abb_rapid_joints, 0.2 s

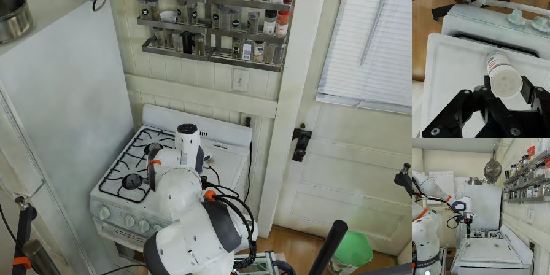R joints -10 -49 30 -172 28 124 5, 275 75 172, 1 1 -100, 20 98 1, 43. Camera -558 76 1236, 73 -6 -68, -8 -100 0
MoveAbsJ [-9.6,-49.4,29.5,-171.6,27.6,124.4,5.5], vmax, fine, tool0;
g_MoveTo 43.2;

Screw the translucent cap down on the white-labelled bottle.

MoveAbsJ [-10.1,-50.2,30.2,-171.8,27.8,123.2,6.1], vmax, fine, tool0;
g_MoveTo 3.5;
